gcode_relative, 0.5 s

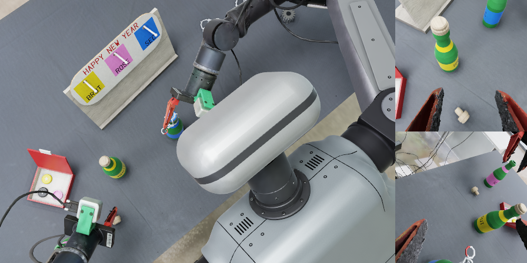R 283 5 212, -38 80 -47, 63 59 51, 78. L 254 268 190, 40 -58 -71, -82 -57 0, 46. Camera 90 121 1064, 18 -15 -97, -64 -76 0

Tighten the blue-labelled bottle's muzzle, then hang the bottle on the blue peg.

T1 G91 G1 X-31.1 Y-11.3 Z-47.2 A12.9 B10.8 C-24.6 S78.4
T2 G91 G1 X0.0 Y0.0 Z0.0 A0.0 B0.0 C0.0 S45.7
